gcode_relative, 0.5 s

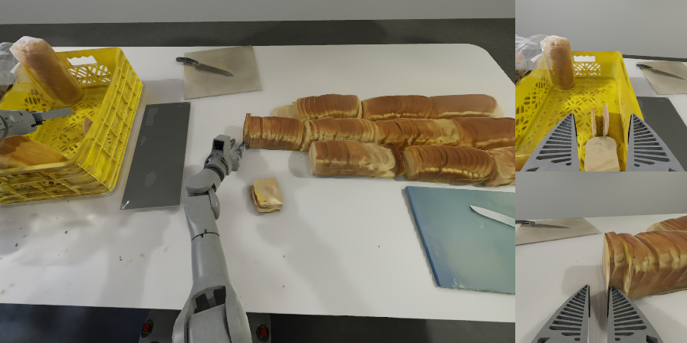R 770 -140 20, 86 -21 -47, -23 -97 1, 32. L 709 398 241, 80 10 -59, 12 -99 0, 93. Camera 226 -250 721, 51 4 -86, 3 -100 -3

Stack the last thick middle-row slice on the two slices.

T1 G91 G1 X-14.9 Y-13.1 Z25.9 A0.3 B-0.3 C-5.1 S31.6
T2 G91 G1 X0.0 Y0.0 Z0.0 A0.0 B0.0 C0.0 S94.7
